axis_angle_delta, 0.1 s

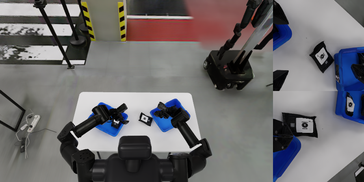R 520 -187 134, 32 53 -79, 92 -39 11, 0. L 481 70 154, 29 -48 -82, -89 -45 -6, 94. Camera -120 -17 1431, 57 0 -82, 1 -100 0

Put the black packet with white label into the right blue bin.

right position: 0.0 0.2 0.1; rotation: 0.75 -0.61 0.26 0.2
left position: -0.2 0.1 -0.2; rotation: 0.19 0.64 0.74 0.5; gripper: 9.4
